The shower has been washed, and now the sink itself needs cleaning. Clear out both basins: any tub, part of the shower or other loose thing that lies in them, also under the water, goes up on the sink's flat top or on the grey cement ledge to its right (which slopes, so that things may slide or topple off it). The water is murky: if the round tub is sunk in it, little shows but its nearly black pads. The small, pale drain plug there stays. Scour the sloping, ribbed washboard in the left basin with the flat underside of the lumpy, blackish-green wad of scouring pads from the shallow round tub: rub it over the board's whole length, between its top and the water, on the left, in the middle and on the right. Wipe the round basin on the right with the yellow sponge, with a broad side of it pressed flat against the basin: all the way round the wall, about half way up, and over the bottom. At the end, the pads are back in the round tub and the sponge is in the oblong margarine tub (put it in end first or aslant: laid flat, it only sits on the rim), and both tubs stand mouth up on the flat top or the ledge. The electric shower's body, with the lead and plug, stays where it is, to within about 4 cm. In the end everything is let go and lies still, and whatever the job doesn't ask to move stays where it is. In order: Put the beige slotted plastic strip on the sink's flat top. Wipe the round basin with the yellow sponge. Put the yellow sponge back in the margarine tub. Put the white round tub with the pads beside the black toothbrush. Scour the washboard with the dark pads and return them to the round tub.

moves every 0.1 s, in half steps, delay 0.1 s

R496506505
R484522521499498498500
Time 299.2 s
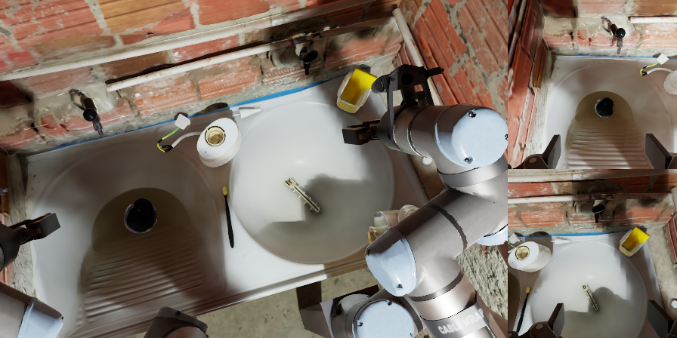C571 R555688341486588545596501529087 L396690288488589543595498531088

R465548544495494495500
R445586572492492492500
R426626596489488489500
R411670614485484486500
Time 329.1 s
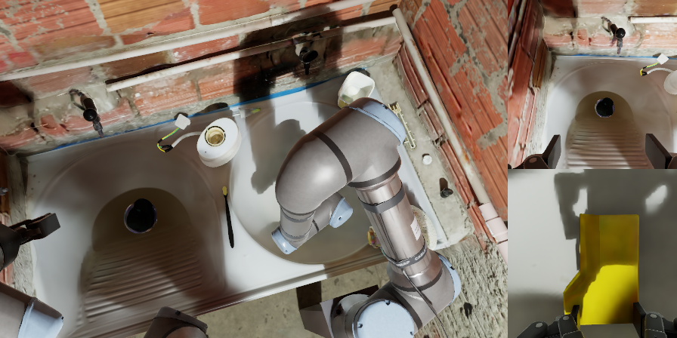C571 R544850331512599488592494539054 L396690288488589543595498531088

R495514480498512501490
R497508489498506501490
R498506493
R499504496
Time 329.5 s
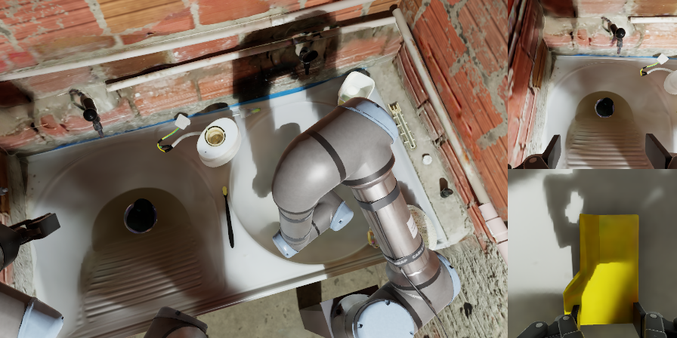C571 R543851329510598486594495534054 L396690288488589543595498531088

hold
hold
hold
hold
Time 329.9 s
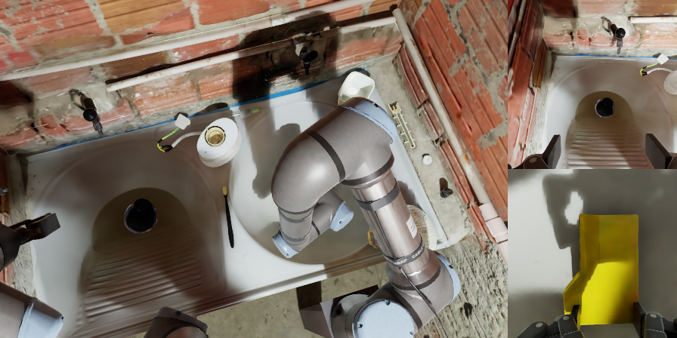C571 R543852329510598486594496534054 L396690288488589543595498531088

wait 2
R499502502
R499506502
R500508500
R502510501
R502510501
R502510501
R502508501
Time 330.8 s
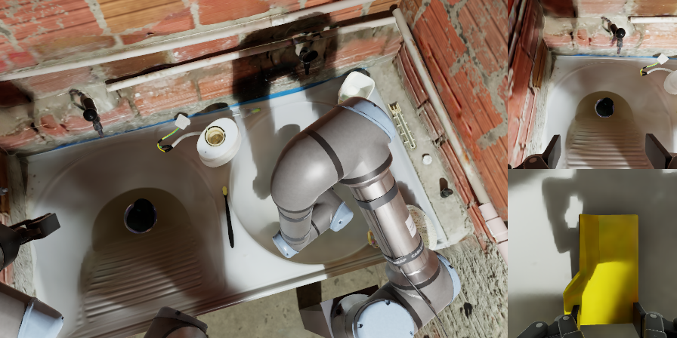C571 R543853329510598486594496534054 L396690288488589543595498531088

R500508500502500499490
R500508500
R500508500
R501508498
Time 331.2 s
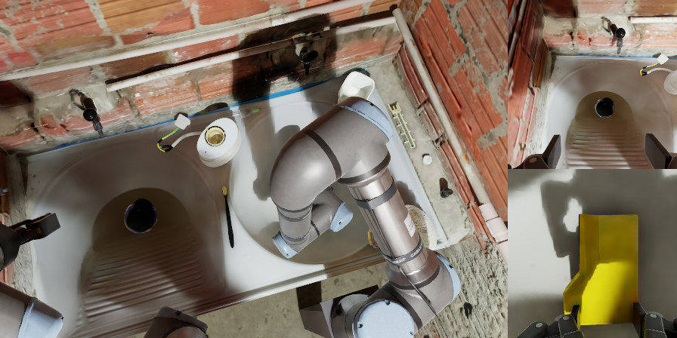C571 R543854329510599486594495534054 L396690288488589543595498531088

R501508498
R501506498
R500506500
R500508500
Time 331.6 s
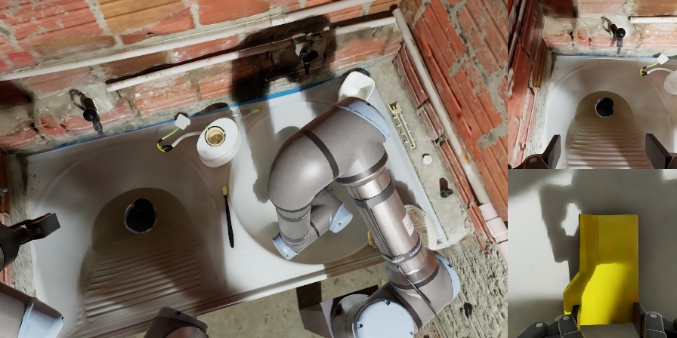C571 R543855329510599486594495534054 L396690288488589543595498531088

R500506500
R500504500
hold
R500502500500502500534
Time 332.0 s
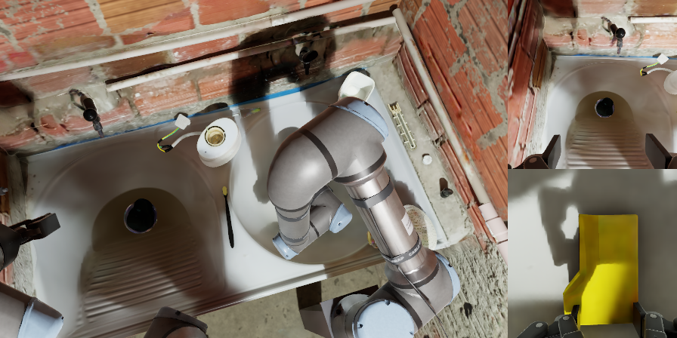C571 R543855329510599487594495534054 L396690288488589543595498531088

R500502500500502500534
R500500500500502500534
R500500500500500500534
R500500500500500500527
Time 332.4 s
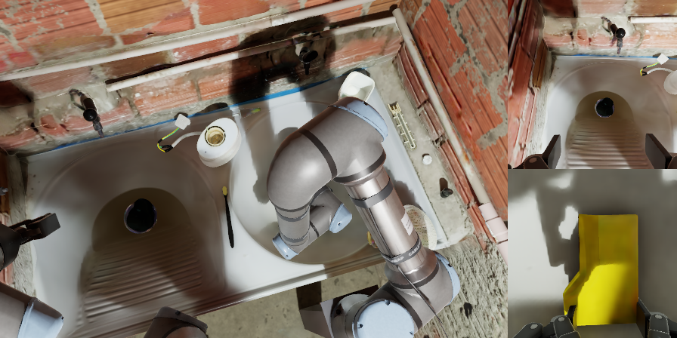C571 R543856329510599487594495533076 L396690288488589543595498531088

R500500500500500500512
hold
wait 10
R497498510494502498500
R493498519486502496500
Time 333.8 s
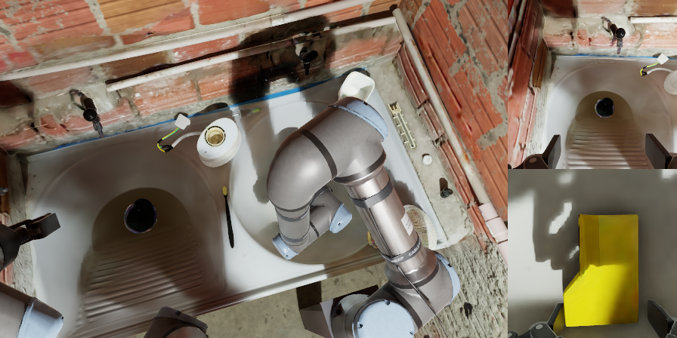C571 R543856329510599486594495533087 L396690288488589543595498531088

R490496528482504497500
R487494534480504497500
R487494534480504497500
R488494530482504497500
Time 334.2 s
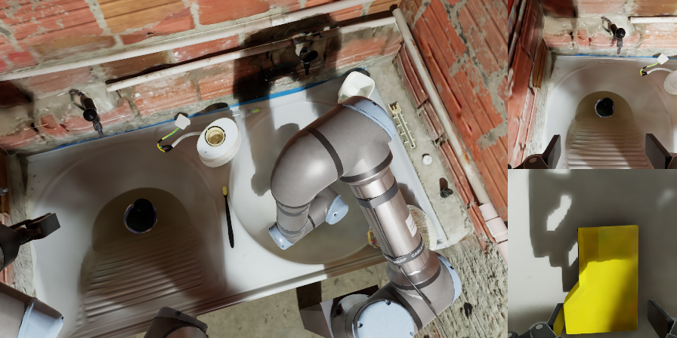C571 R542856332512597479595495532087 L396690288488589543595498531088

R488496528482504497500
R491498526484502498500
R491498525486502498500
R494498523488502497500
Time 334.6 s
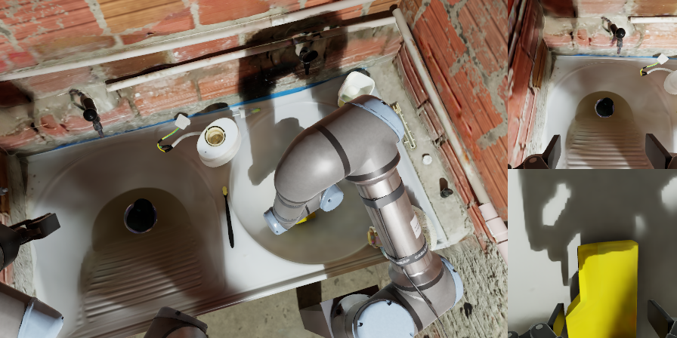C571 R541855335513595472595496531087 L396690288488589543595498531088

R494500521490502497500
R495500519490502497500
R495502517492502498500
R496502514492502498500
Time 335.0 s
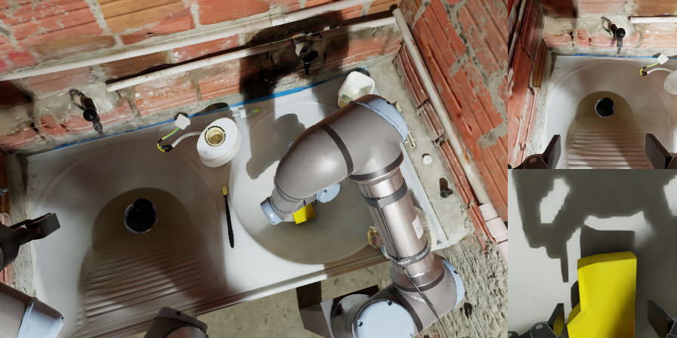C571 R540855338514594468595497531087 L396690288488589543595498531088

R497502512492502498500
R497502512494502498500
R499502510494502500500
R499502510
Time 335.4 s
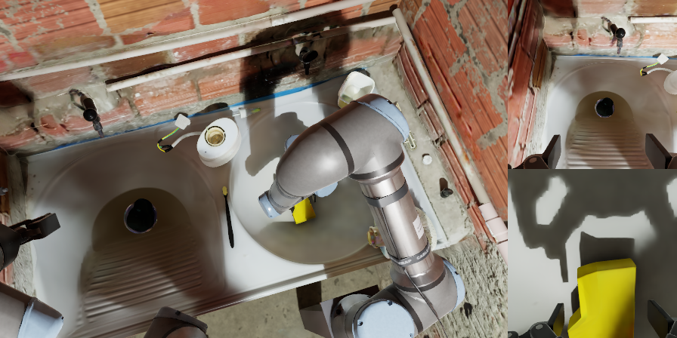C571 R540856339514593465595497530087 L396690288488589543595498531088

R500502508496500501500
R498502508496500499500
R498502506496500499500
R498500506494500498500
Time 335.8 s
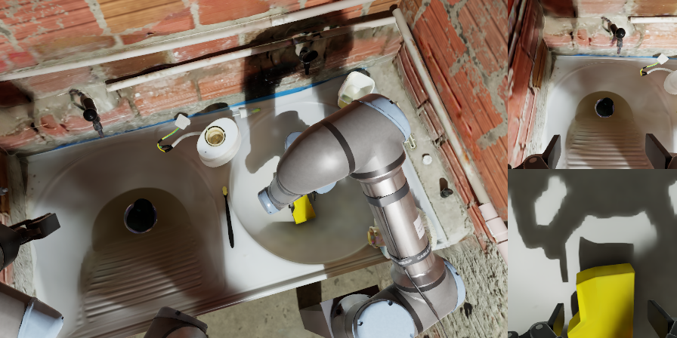C571 R540856340514592464595497530087 L396690288488589543595498531088

R498500506
R498500508
R498502508496502499500
R498502508
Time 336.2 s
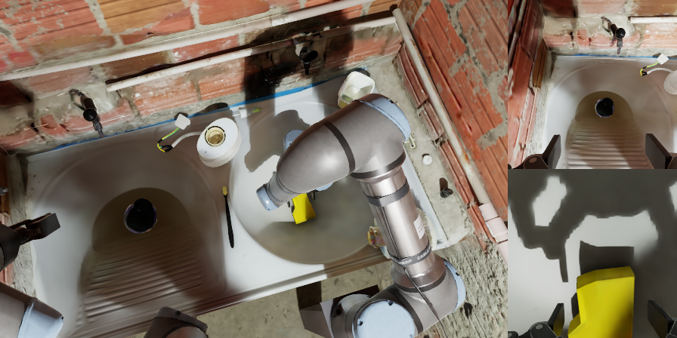C571 R539856341514591462595497530087 L396690288488589543595498531088

R500502506496502499500
R500502506
R501500504
R499500502
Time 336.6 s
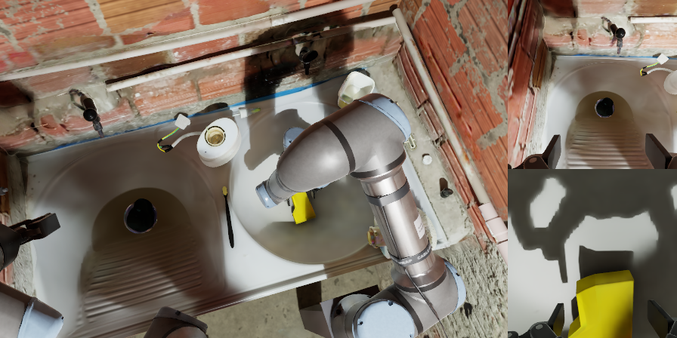C571 R539856342514591461596497529087 L396690288488589543595498531088

R500500500498500499460
R500500500498500499460
R501500498498500499460
hold
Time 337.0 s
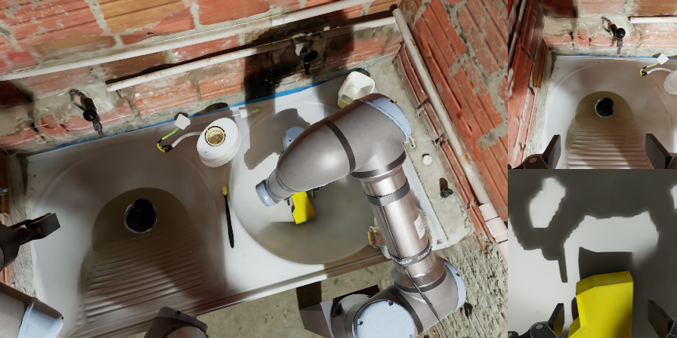C571 R539856342515591460596497529073 L396690288488589543595498531088

R500500500500500500460
R500500500500500500460
R500500500500500500460
R500500500500500500460
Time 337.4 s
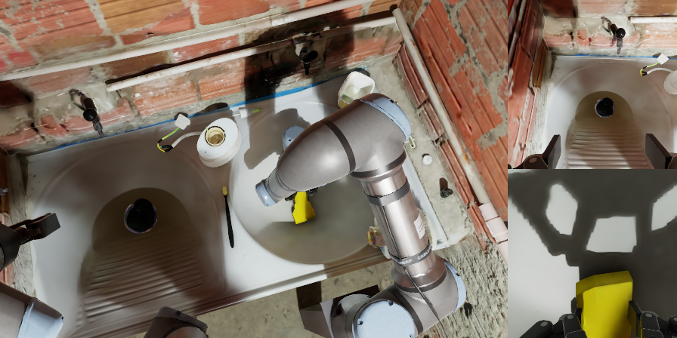C571 R539856342515590460596497529045 L396690288488589543595498531088

R500500500500500500460
R500500500500500500460
R500500500500500500460
hold
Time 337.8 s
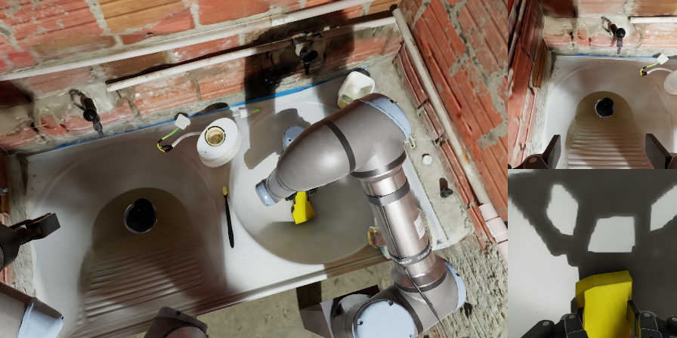C571 R539856342515590460596497529045 L396690288488589543595498531088

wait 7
R500500500497500495490
R499500498494500492490
R510498501495500488490
R522498502497500489490
R534498503501500490490
R542498505503500490490
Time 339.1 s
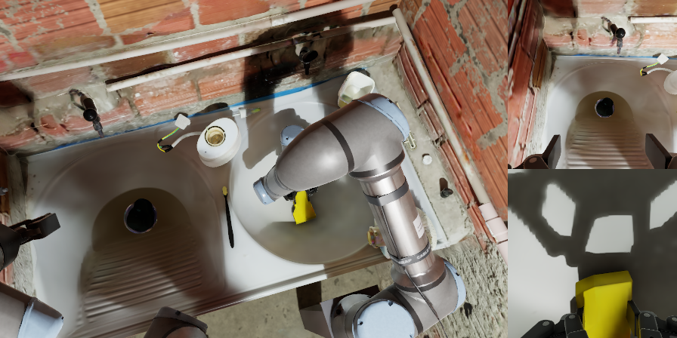C571 R541856342519589458595494529045 L396690288488589543595498531088

R547498509503500490490
R549496511503500490490
R548494515501500488490
R545494517501500490490
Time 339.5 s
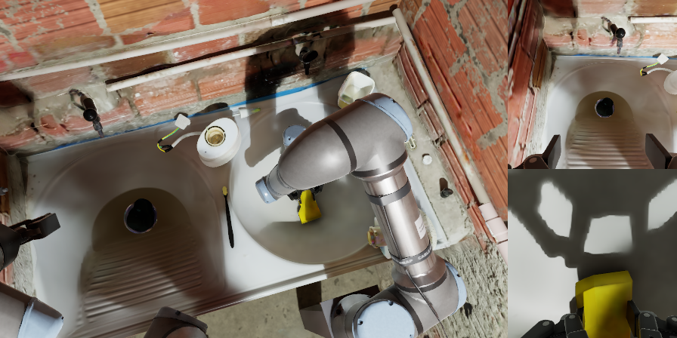C571 R546856343522588459595490529045 L396690288488589543595498531088

R539494525505500491490
R535494532506500493490
R531494538510500494490
R528494541510498494490
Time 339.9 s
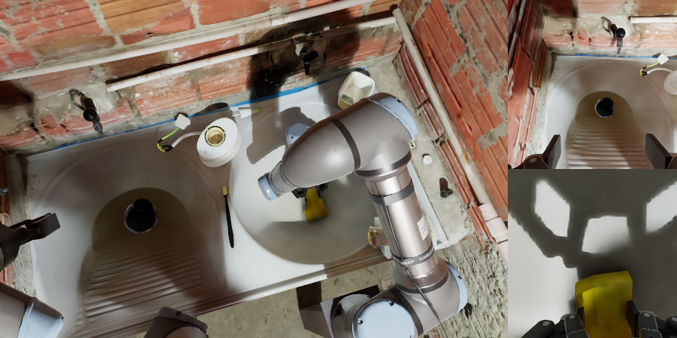C571 R551855346526588460595486529045 L396690288488589543595498531088

R521494545513498497490
R513494549516498500490
R507496552518498501490
R505496551520498503490
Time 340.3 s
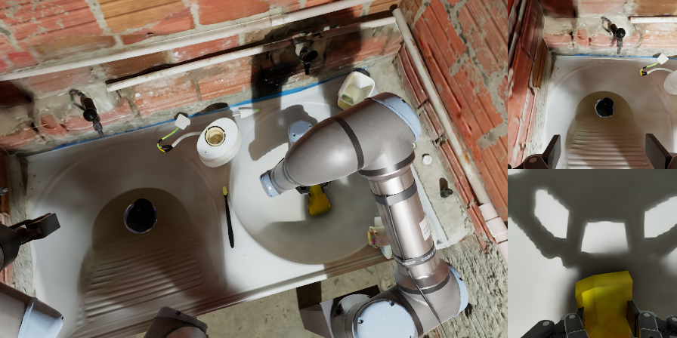C571 R553855351527589464594483528045 L396690288488589543595498531088

R496496551521498506490
R490496551521498506490
R484496550523498508490
R480496549523500508490
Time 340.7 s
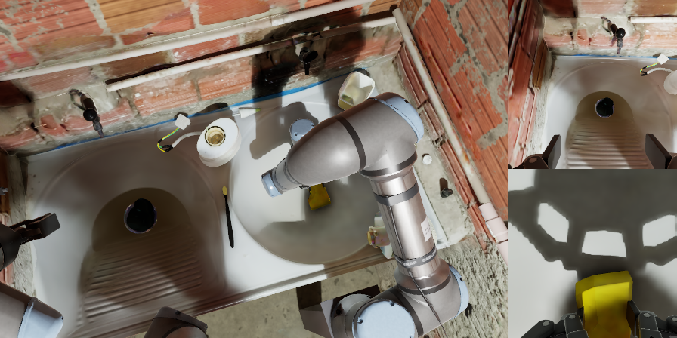C571 R553855356525593472594482528045 L396690288488589543595498531088

R473496545520500512490
R468496541517500513490
R463496538517498515490
R462496533515498514490
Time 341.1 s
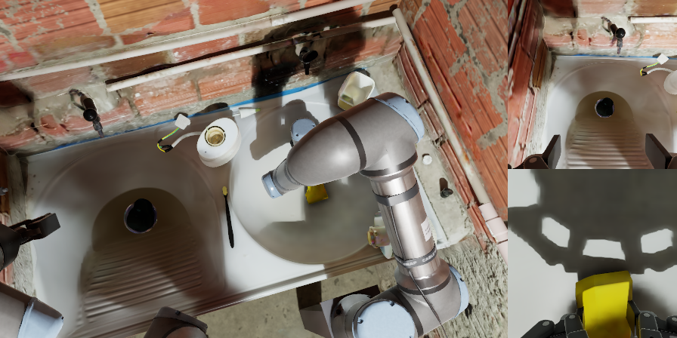C571 R550855361521595479595484526045 L396690288488589543595498531088

R458496526511498513490
R453498520506500514490
R451498513505500514490
R449500511502500515490
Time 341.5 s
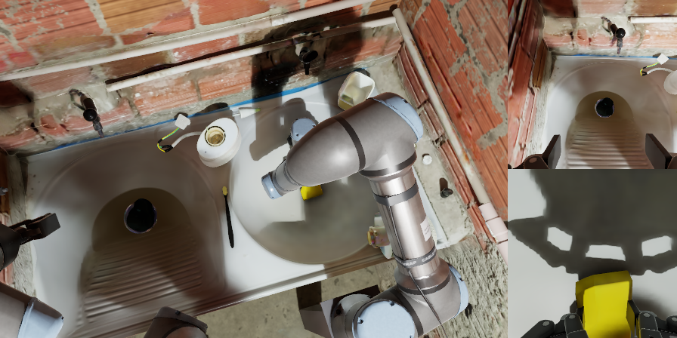C571 R545855364516597483596489526045 L396690288488589543595498531088

R451502503498500514490
R452504495496500514490
R451504489494500513490
R452504485492500512490
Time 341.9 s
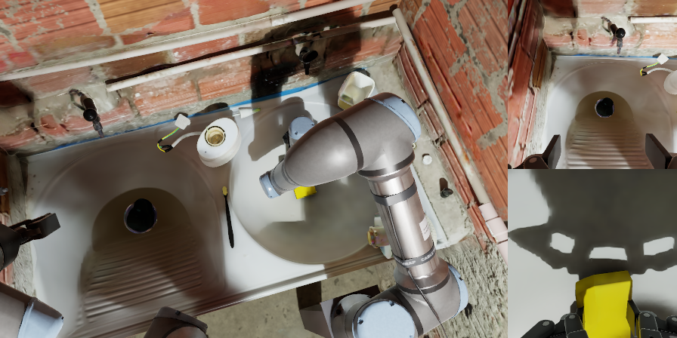C571 R540855364511598483596494526045 L396690288488589543595498531088

R456504478491500512490
R460504471489500509490
R463506467487498509490
R466506464487498509490
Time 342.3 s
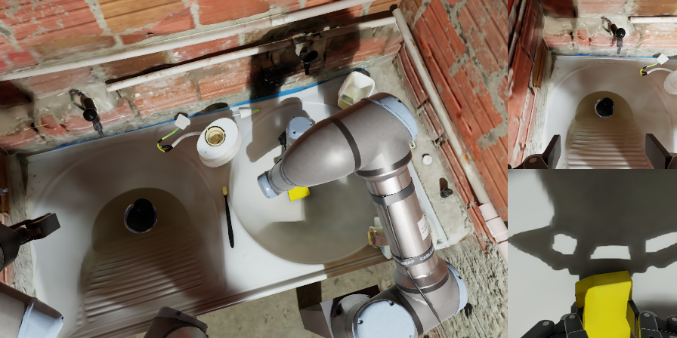C571 R535855362507598479597499526045 L396690288488589543595498531088

R474506460486500506490
R481504455486500505490
R486504453484500504490
R490504454487500503490
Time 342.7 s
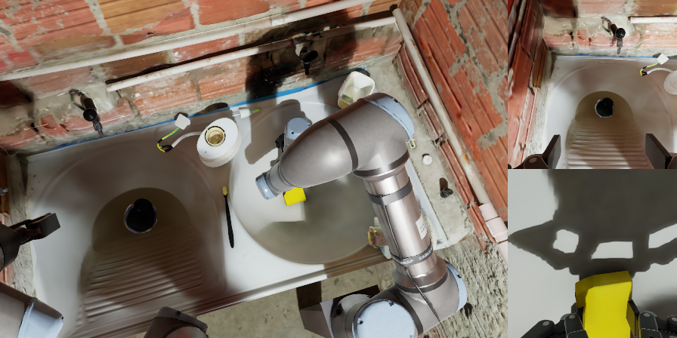C571 R532856357504596473596504526045 L396690288488589543595498531088

R505504460488500497490
R518504465491500494490
R531504469492500490490
R536504475495500488490
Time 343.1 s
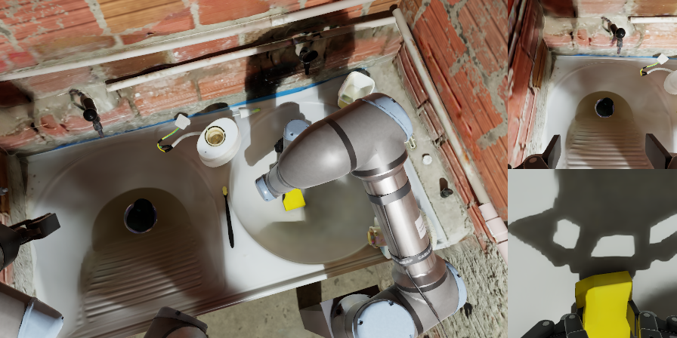C571 R532856353505595469596504526045 L396690288488589543595498531088

R541502486497500487490
R544500498499500487490
R548498507502500486490
R548498513504500486490
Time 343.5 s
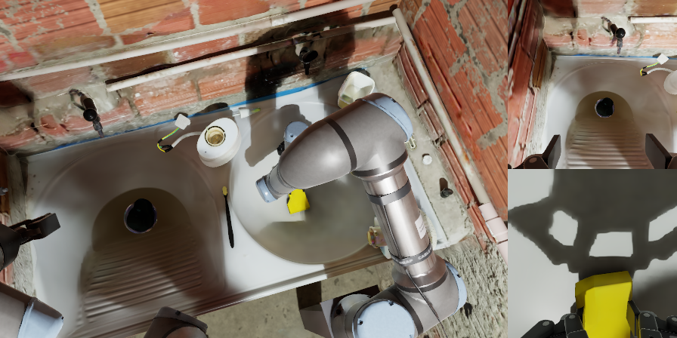C571 R537857351510594468597499526045 L396690288488589543595498531088

R550496516504500486490
R550496516503500488490
R550494516503500488490
R548494515503500488490
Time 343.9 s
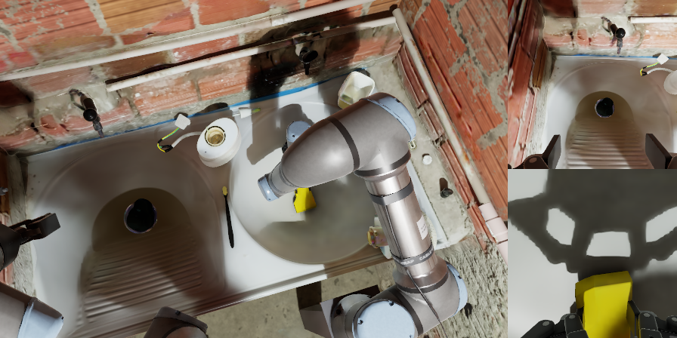C571 R543857353515594469596494526045 L396690288488589543595498531088

R550492514504500486490
R551490512502500486490
R551490512502500484490
R551488512502500484490
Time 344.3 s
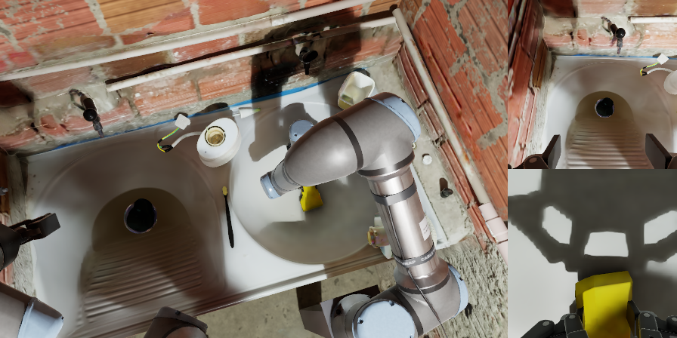C571 R548856354520593469596488526045 L396690288488589543595498531088

R551488512503500482490
R539490511502500486490
R539488509503500482490
R539486509501500480490
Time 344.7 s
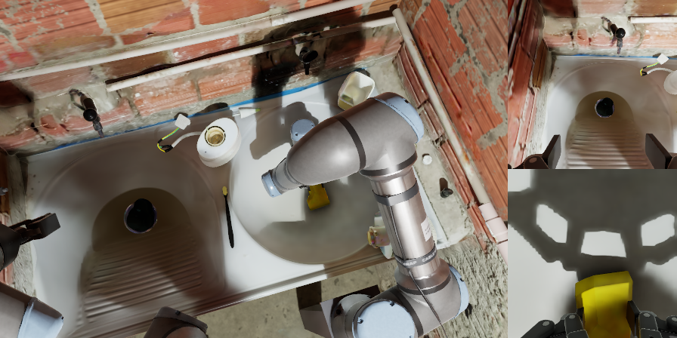C571 R554855355526592470595481526045 L396690288488589543595498531088

R543482510502500476490
R545480510503500474490
R545478510505500468490
R547476511506500462490
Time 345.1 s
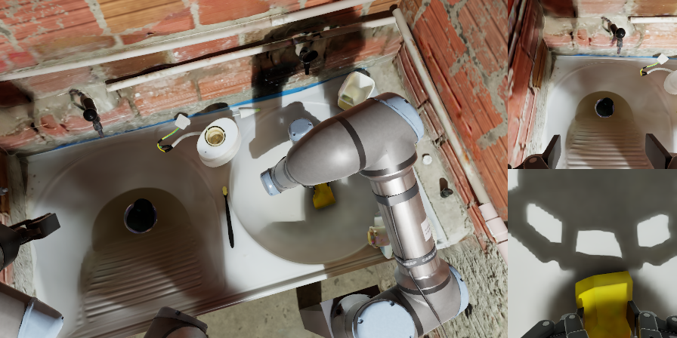C571 R559853356535589471592472525045 L396690288488589543595498531088

R547474511507498460490
R545472510508498457490
R545470510510498455490
R541472509510498455490
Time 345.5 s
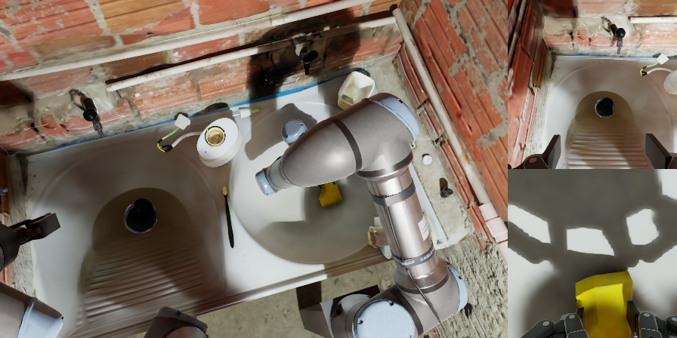C571 R564850357550582473586456525045 L396690288488589543595498531088

R541472509510498455490
R539470509510498455490
R537470508510496455490
R537466508510496457490
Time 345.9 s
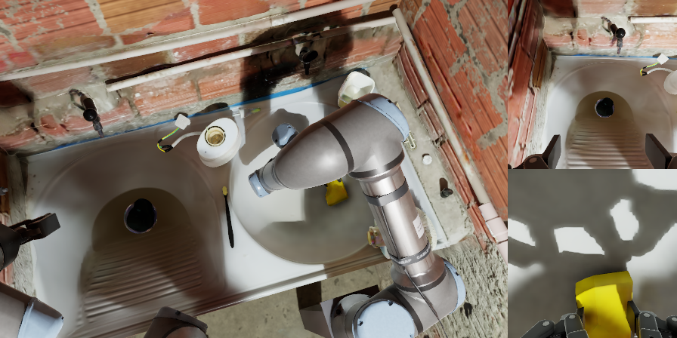C571 R569847358563574476577441523045 L396690288488589543595498531088

R537464508509496461490
R537464508510496463490
R535464508509496465490
R535462509510496470490
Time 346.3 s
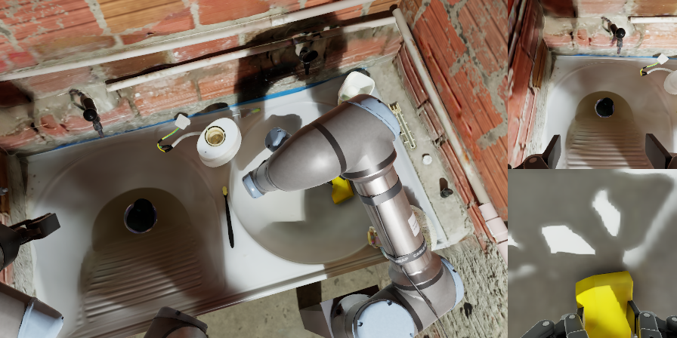C571 R573843359575563480566428522045 L396690288488589543595498531088

R532462513511496476490
R529462514512494480490
R528460518511494484490
R528458520512494485490
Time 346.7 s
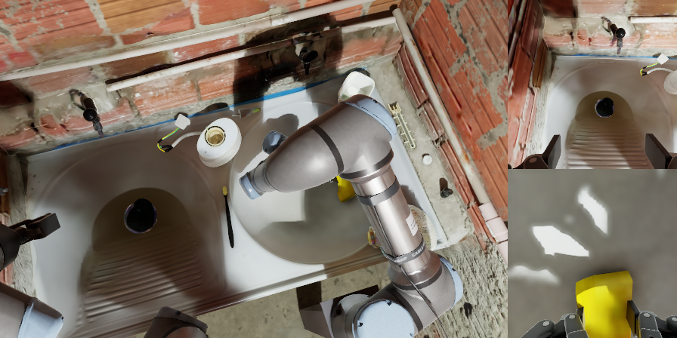C571 R577839360582555484557420519045 L396690288488589543595498531088

R522466517509496488490
R519468520510496492490
R516468523512494495490
R515468529515494498490
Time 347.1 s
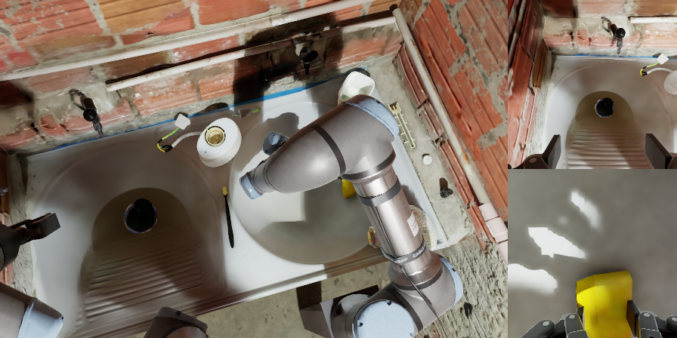C571 R579835362585551488553417517045 L396690288488589543595498531088

R516466533516492500490
R515464535518492501490
R511470530514494502490
R509478521510494501490
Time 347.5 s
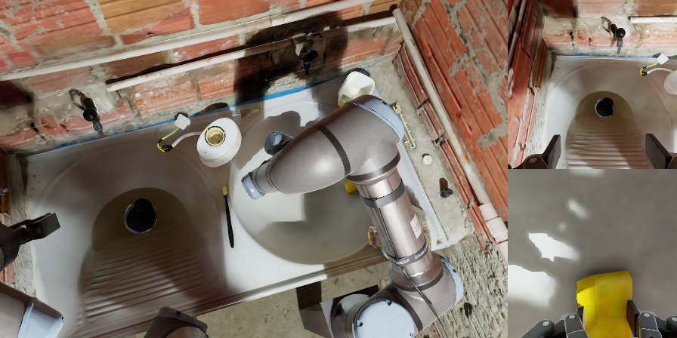C571 R581831366585552494552416513045 L396690288488589543595498531088

R506486516508496500490
R504490509
R502494507
R501496504
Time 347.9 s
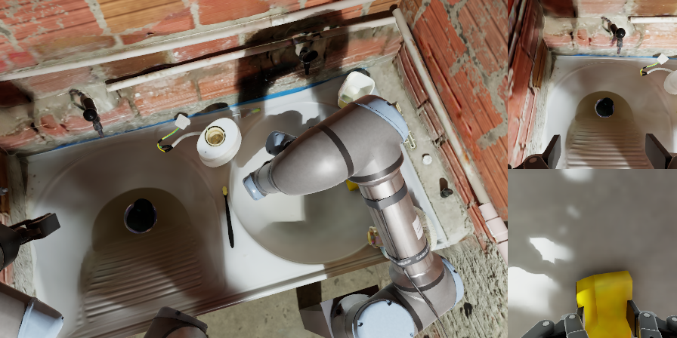C571 R581830367585552496552415512045 L396690288488589543595498531088

R501496504
R501496504
R501496504
R501496504
R501496502
R501496502
R501496502
R501496502
R499496502
R499498502
R496496515505496504490
R491494526513494506490
R486492538519490507490
R481490547525488509490
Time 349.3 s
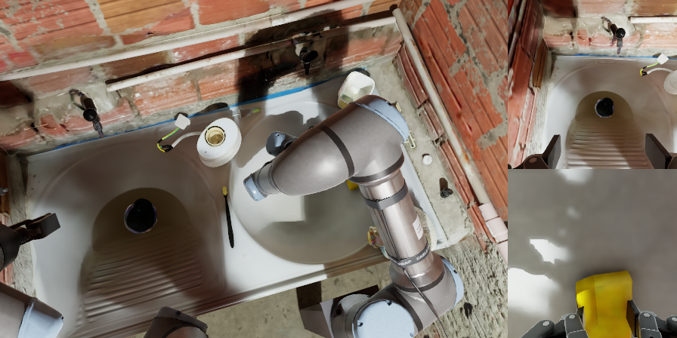C571 R581830368585553498553416510045 L396690288488589543595498531088

R482488549525488509490
R479490546524488511490
R477490548524488511490
R472492548525486513490
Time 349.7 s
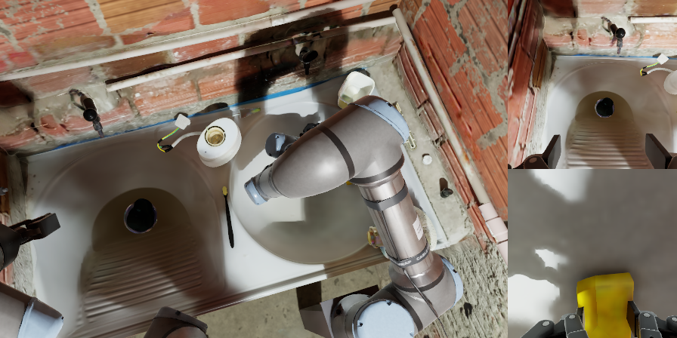C571 R579829373583556508556417505045 L396690288488589543595498531088

R472492548525486513490
R474494543522488512490
R472494542521488514490
R469494539521488516490
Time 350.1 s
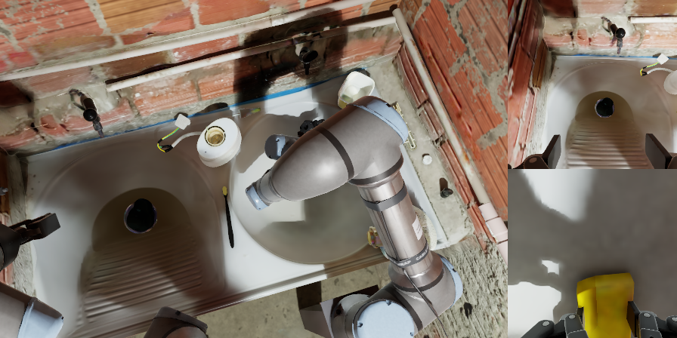C571 R576829378579559517560420500045 L396690288488589543595498531088

R466494540522486517490
R462494541522486518490
R467494537521488516490
R466496534520488518490
